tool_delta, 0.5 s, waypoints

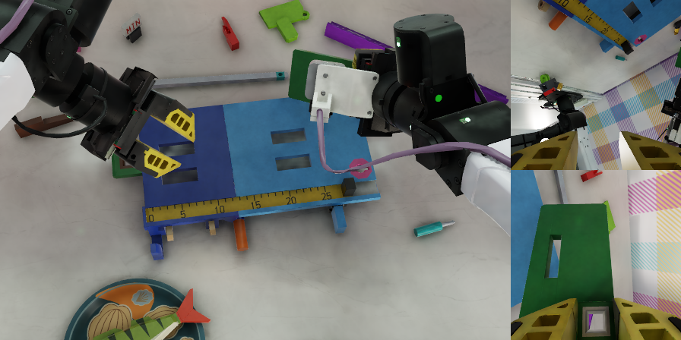R 157 678 432, -26 67 69, 6 -71 71, 22. L -61 635 308, 70 70 -14, 49 -33 80, 27. Camera 859, 4 91 41, 100 -4 0

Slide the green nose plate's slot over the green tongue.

R547472455497493465478 L471493481495488468499
